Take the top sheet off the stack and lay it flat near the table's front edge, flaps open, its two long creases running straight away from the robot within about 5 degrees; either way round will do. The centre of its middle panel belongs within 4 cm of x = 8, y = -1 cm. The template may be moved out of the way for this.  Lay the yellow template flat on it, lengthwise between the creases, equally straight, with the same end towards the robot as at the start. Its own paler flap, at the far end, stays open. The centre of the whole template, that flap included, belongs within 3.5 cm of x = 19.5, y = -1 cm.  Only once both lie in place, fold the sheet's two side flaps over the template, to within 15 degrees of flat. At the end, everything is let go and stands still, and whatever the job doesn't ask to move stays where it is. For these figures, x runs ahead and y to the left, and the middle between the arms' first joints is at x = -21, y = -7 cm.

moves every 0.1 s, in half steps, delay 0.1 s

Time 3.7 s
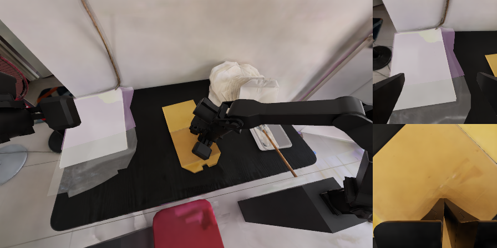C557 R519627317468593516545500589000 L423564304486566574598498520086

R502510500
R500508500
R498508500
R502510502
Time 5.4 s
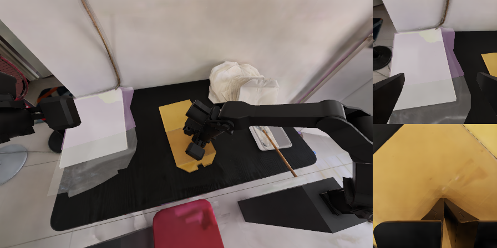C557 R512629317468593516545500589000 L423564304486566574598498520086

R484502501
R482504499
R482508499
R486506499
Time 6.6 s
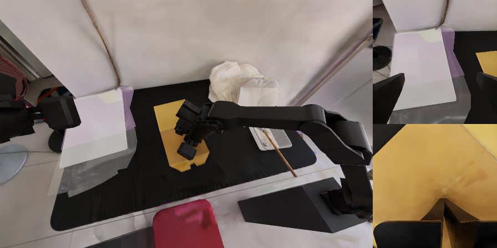C557 R505629318468593516545500589000 L423564304486566574598498519086

R494502498
R494502498
R494502500
R492504498
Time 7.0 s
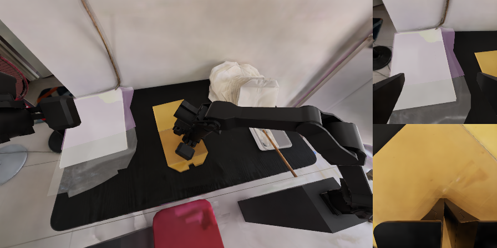C557 R504629317468593516545500589000 L423564304486566574598498520086

R492502498
R494504496
hold
hold
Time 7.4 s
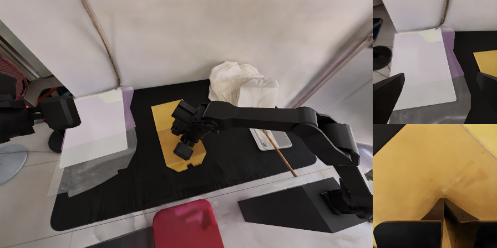C557 R503629317468593516545500589000 L423564304486566574598498519086

R502502500
hold
R500500500
hold
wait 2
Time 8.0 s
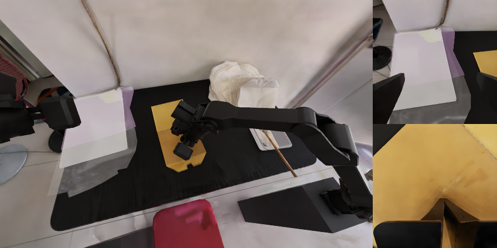C557 R503629317468593516545500589000 L423564304486566574598498519086

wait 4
R500466500
R500430500
R498444500
R496472500
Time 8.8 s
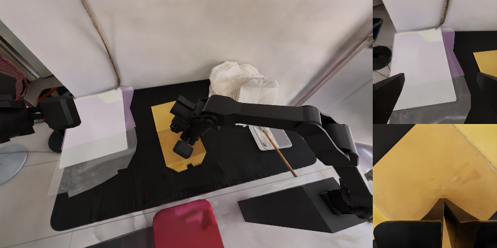C557 R503620317468594516545500589000 L423564304486566574598498519086

R498496502
hold
R500494502
R500496500
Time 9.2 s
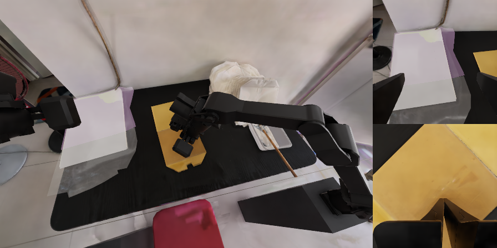C557 R503621317469594516545500589000 L423564304486566574598498519086

hold
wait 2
R496500506500500502500
R485504527504504508500
R475510555509508516500
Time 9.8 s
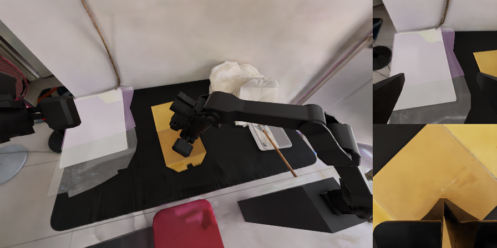C557 R501621319466593517546500589000 L423564304486566574598498519086

R468514580511512523500
R465516600515514527500
R468514612518514529500
R472508622520516533500
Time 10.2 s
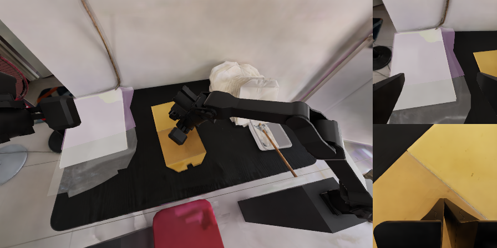C557 R495624337453583529553501585000 L423564304486566574598498519086

R482506623522518533500
R492504617522516529500
R500502606519514525500
R505498590517512523500
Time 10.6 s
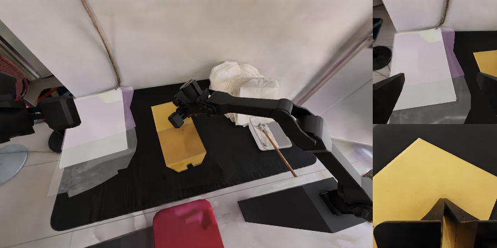C557 R493626361442567546562501578000 L423564304486566574598498519086

R506496568513510517500
R506498542509506510500
R503500514
hold
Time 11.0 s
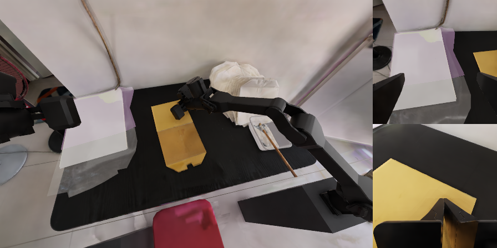C557 R494625370438558553566501575000 L423564304486566574598498519086

hold
hold
hold
R498502502
R494504502
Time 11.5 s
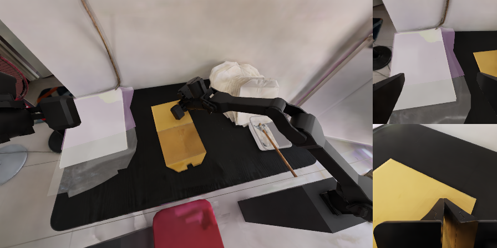C557 R494625370438558553566501575000 L423564304486566574598498519086

R492508500
R494508500
R496510500
R498510500
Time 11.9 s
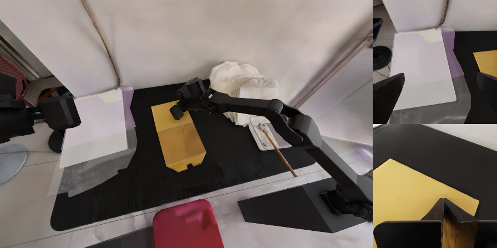C557 R493627371438558553566501575000 L423564304486566574598498519086

R500510500
R500510500
R500510500
R500512500
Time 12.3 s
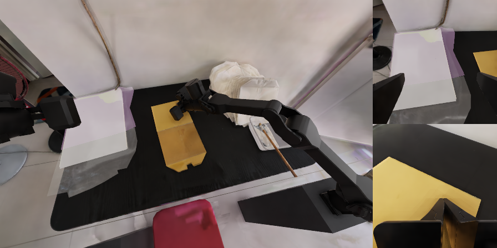C557 R492628371438558553566501575000 L423564304486566574598498519086

R500512500
R502516498
R500500500
R500500500
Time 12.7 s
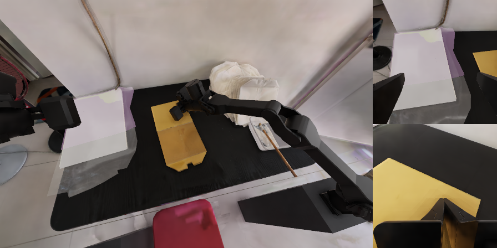C557 R492628371438557554566501575000 L423564304486566574598498519086

R500506500
R500506500
R502506500
hold
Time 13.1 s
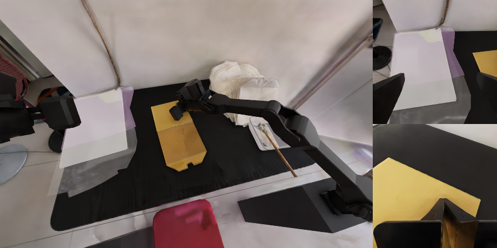C557 R492628371438558553566501575000 L423564304486566574598498519086

R504510500
R504514500
R510512501
R514510501
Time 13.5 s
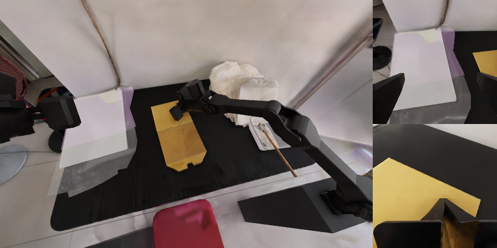C557 R493628371438557554566501575000 L423564304486566574598498519086

R516508503
R516508503
R514510501
R514510503
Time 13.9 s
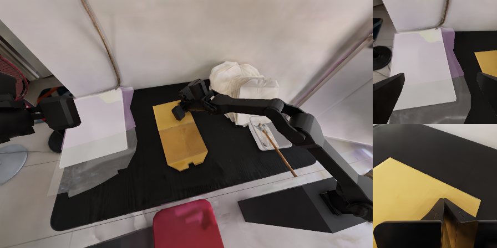C557 R495628372438557554566501575000 L423564304486566574598498519086

R512508503
R512508503
R512510499
R514510501
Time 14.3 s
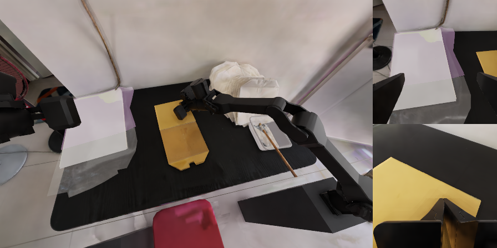C557 R497628372438557554566501575000 L423564304486566574598498519086

R512508501
R512508503
R512510503
R512508501
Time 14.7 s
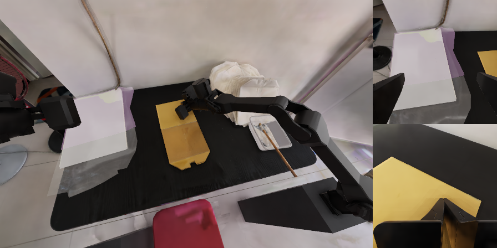C557 R499628373437557553566501575000 L423564304486566574598498519086

R514508503
R512510503
R510508501
R506508502
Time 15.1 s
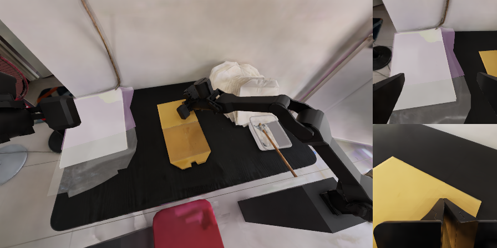C557 R500628373437557553566501575000 L423564304486566574598498519086

R506508500
R504506500
R504510500
R502508500
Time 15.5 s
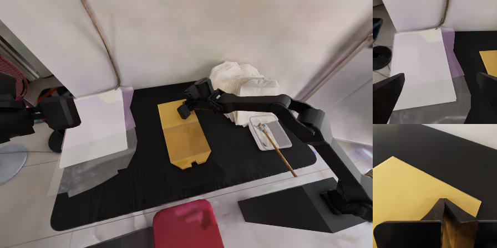C557 R500628373437557554566501575000 L423564304486566574598498519086

R502508500
R502506498
R502504500
R500504500
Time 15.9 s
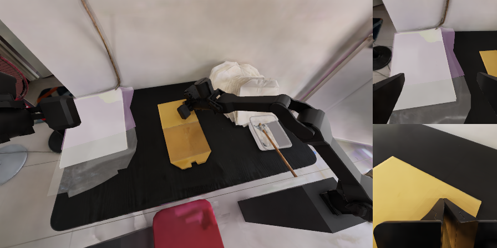C557 R500628373437557553566501575000 L423564304486566574598498519086

R502504500
R502506498
R502504500
R500504498
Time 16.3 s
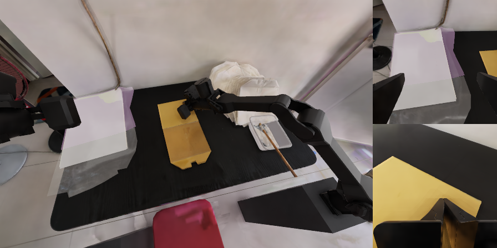C557 R501628373438557553566501575000 L423564304486566574598498519086

R502502500
R502498500
R506500500
R510500501
R510502499
R510502499
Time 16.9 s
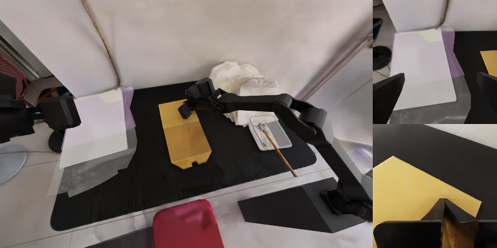C557 R502628373438557553566501575000 L423564304486566574598498519086

R506500502
R506502500
R508502500
R508502500
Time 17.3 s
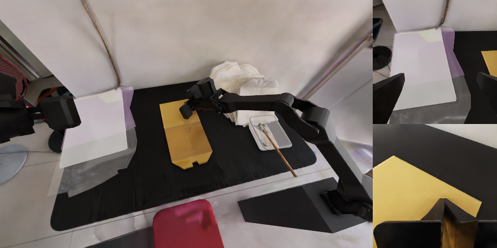C557 R503628373438557553566501575000 L423564304486566574598498519086

R510504499
R506502500
hold
hold
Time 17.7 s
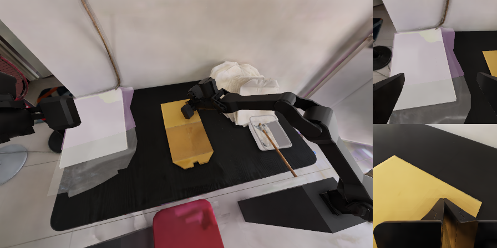C557 R505628373438557553566501575000 L423564304486566574598498519086

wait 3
R502502500
R502496502
R504498500
R508496500
R508500500
R508500500
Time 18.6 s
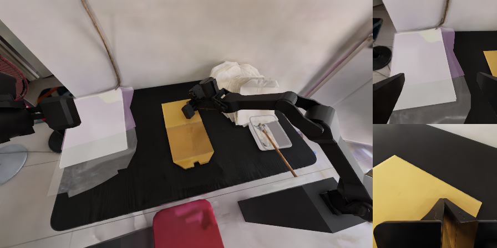C557 R506628373438557553566501575000 L423564304486566574598498519086

R508498500
R504500500
R500500500
hold
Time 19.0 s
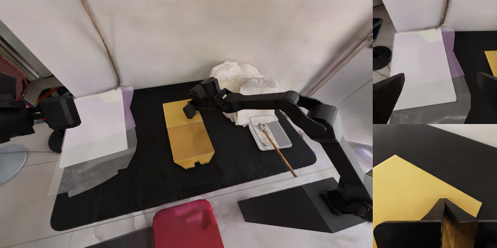C557 R507628373438558553566501575000 L423564304486566574598498519086

hold
R498496500
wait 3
L498502504
L493506514496498498500
L488514529490498499500
L482522543486498497500
L477532553484498495500
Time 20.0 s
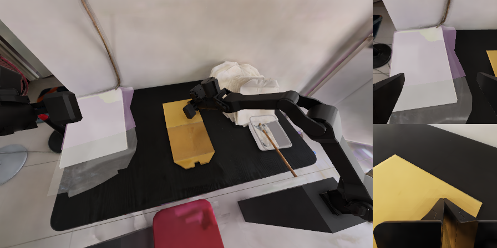C557 R507628374438558553566501575000 L421566309487570570598498521086

L469542562482496493500
L466554568479496491500
L462568572476496491500
L460580572476496491500
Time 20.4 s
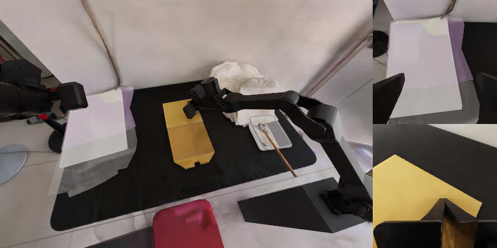C557 R507628374438558553566501575000 L414577322489581558597496524086

L460590568476494491500
L459598562476494491500
L461604556476496491500
L462604546478496491500
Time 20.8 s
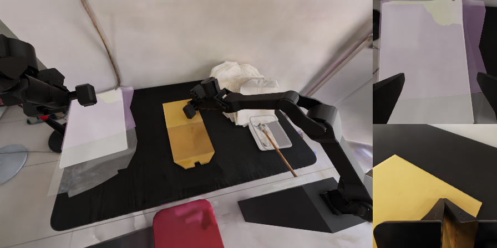C557 R507628374438558553566501575000 L406597335493590543596495528086

L466600536479496491500
L473592527481496491500
L479576519486496493500
L485560511490496495500
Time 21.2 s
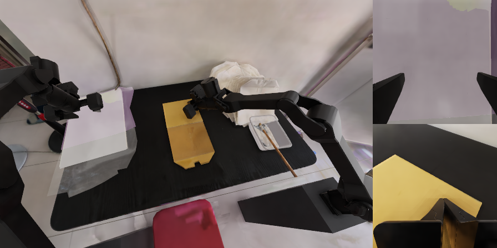C557 R507628374438558553566501575000 L400615340497595531595493532086

L492536506494498496500
L498516502
hold
hold
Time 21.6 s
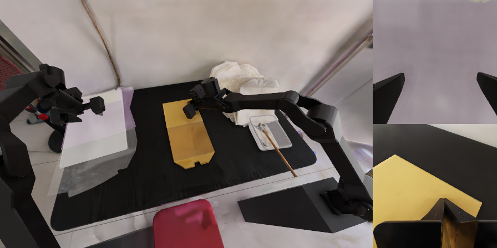C557 R507628374438558553566501575000 L399619341498596528594492533086

hold
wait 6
L498504500500500502460
L498506500500500502460
L500510500500502500464
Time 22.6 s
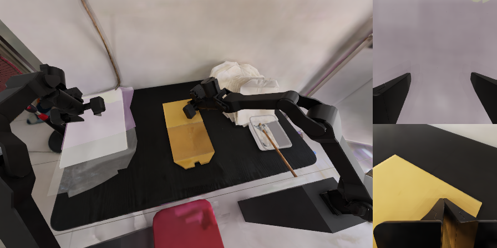C557 R507628374438558553566501575000 L399620341498596528594492533039

L500508498500500500486
L500508500500500500506
L500508500
L500508500
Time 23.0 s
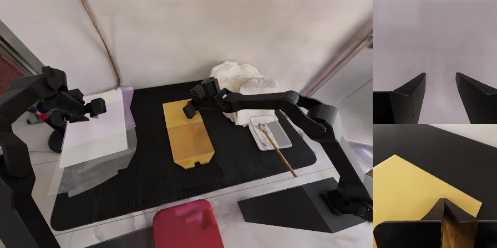C557 R507628374438558553566501575000 L399622341498596528594492533034

L500510500
L500510500
L500508498
L500510498
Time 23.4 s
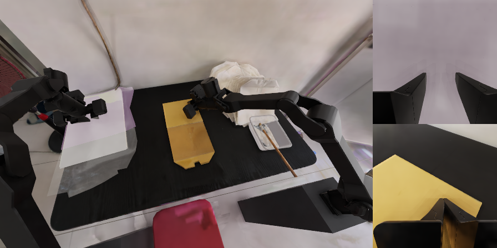C557 R507628374438558553566501575000 L399624341498596528594492533034

L502508500
L500508502
L500508500
L500508500
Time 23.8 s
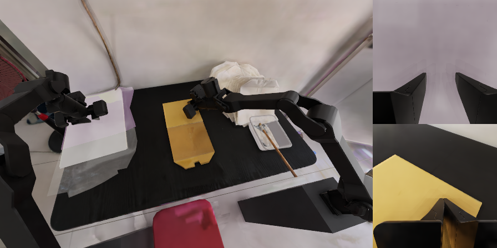C557 R507628374438558553566501575000 L399625341498596528594492533034

L500510500
L500510500
L500510500
L500508500
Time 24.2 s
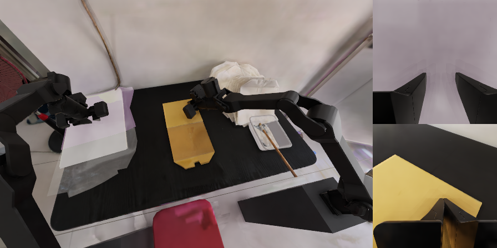C557 R507628374438558553566501575000 L399627341498596528594492533034

L500510500
L500508500
L502508500
L500510500
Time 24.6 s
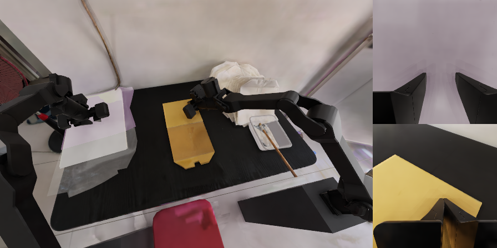C557 R507628374438558553566501575000 L399628341498596528594492533034

L500508500
L500510498
L500500500
L500500500
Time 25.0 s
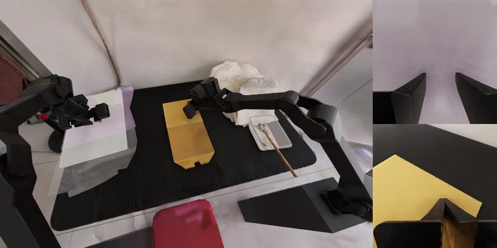C557 R507628374438558553566501575000 L399629341498596529594492533034

hold
L500504498
hold
hold
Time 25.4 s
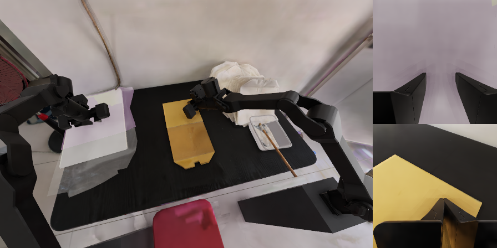C557 R507628374438558553566501575000 L399629341498596529594492533034

L508504492
L515504485
L519504479
L521504477
L521506477
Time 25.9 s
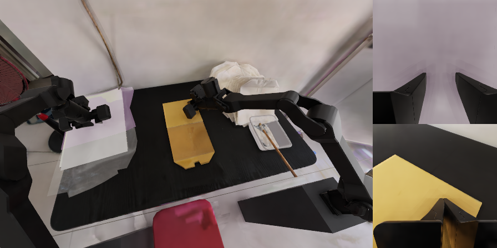C557 R507628374438558553566501575000 L403629337497596529594493532034

L515508483
L517506483
L519506479
L523506477
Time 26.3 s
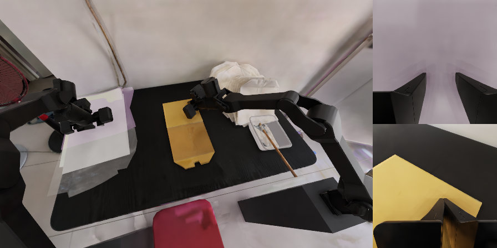C557 R507628374438558553566501575000 L405629335497595530594493532034

L517506481
L517504481
L521504477
L523506475
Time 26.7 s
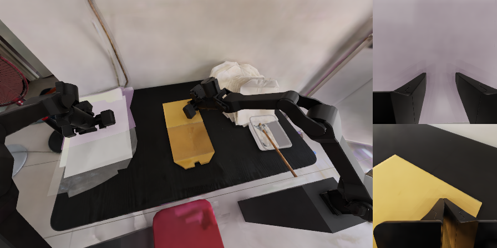C557 R507628374438558553566501575000 L409629331497595530594493532034

L517506481
L517504481
L519504479
L523506475
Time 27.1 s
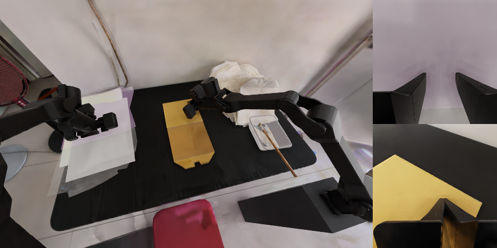C557 R507628374438558553566501575000 L412629327497595530594493532034

L517506483
L517506481
L519504477
L523506475
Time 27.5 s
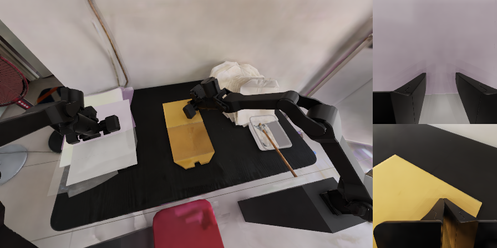C557 R507628374438558553566501575000 L415629324497595530594493532034

L517506481
L515504483
L517504481
L517504481
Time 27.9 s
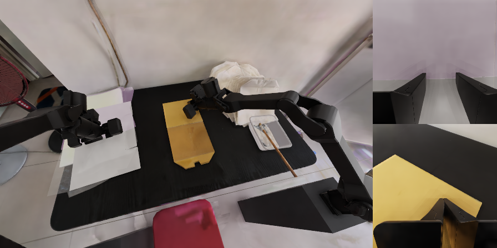C557 R507628374438558553566501575000 L419629320497595530594493532034

L515504481
L513504483
L513504485
L511504487
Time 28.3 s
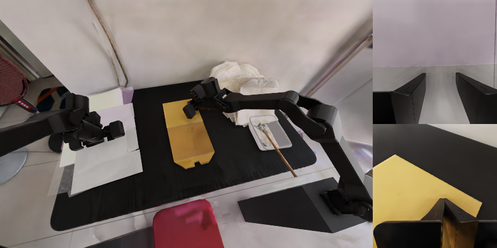C557 R507628374438558553566501575000 L421629318497595530594493532034

L511506487
L509504489
L509504489
L509504489
